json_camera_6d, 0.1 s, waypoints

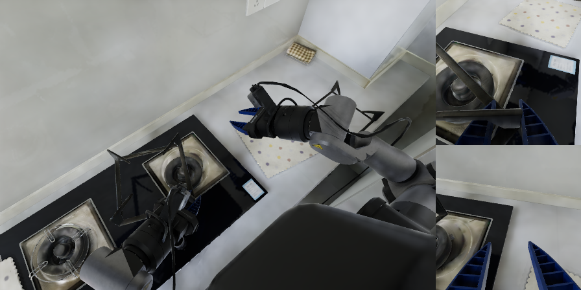R 64 -83 716, -67 -17 72, 60 -69 40, 45. L -71 150 656, 42 -36 83, 87 42 -26, 27. Camera 741, 0 -50 -87
{"right": {"position": [0.064, -0.083, 0.716], "rotation": [-0.429, -0.701, -0.570, 0.602, -0.692, 0.398], "gripper": 0.045}, "left": {"position": [-0.071, 0.150, 0.656], "rotation": [0.252, -0.834, -0.491, 0.872, 0.416, -0.259], "gripper": 0.027}}

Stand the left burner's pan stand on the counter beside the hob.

{"right": {"position": [0.035, -0.083, 0.706], "rotation": [-0.434, -0.695, -0.574, 0.591, -0.700, 0.401], "gripper": 0.046}, "left": {"position": [-0.049, 0.132, 0.659], "rotation": [0.258, -0.823, -0.506, 0.870, 0.426, -0.248], "gripper": 0.000}}
